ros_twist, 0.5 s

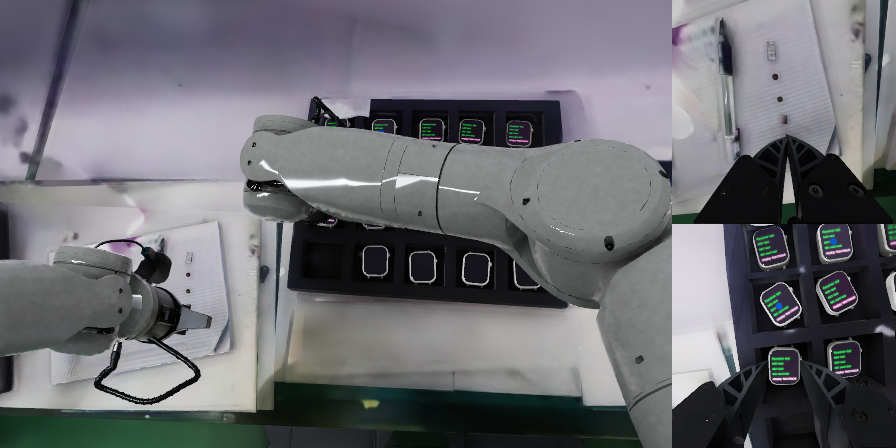R 372 134 21, 11 -3 -99, -15 -99 2, 37. L 208 339 23, 0 0 -100, -9 -100 0, 5. Camera 137 -2 846, 26 14 -96, 3 -99 -14

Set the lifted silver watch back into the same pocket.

right_twist: {linear: {x: 0.000, y: 0.000, z: 0.000}, angular: {x: 0.00, y: 0.00, z: 0.00}}
right_gripper: {position: 0.030}
left_twist: {linear: {x: 0.000, y: -0.001, z: -0.014}, angular: {x: 0.00, y: 0.00, z: 0.00}}
left_gripper: {position: 0.002}
